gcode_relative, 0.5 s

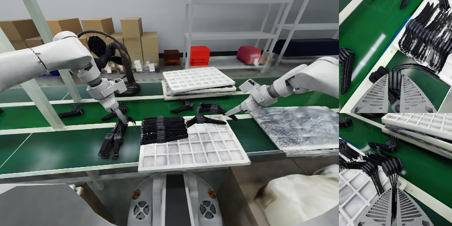R 366 -302 90, 46 38 -80, 65 -76 1, 9. L 311 266 97, 19 -19 -96, -76 -64 -2, 32. Base. Camera -234 25 555, 79 0 -61, -1 -100 -1

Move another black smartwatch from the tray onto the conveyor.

T1 G91 G1 X20.5 Y-17.2 Z1.2 A0.0 B-0.2 C-8.7 S0.0
T2 G91 G1 X-27.2 Y-58.2 Z-7.8 A-1.6 B2.6 C6.5 S0.0
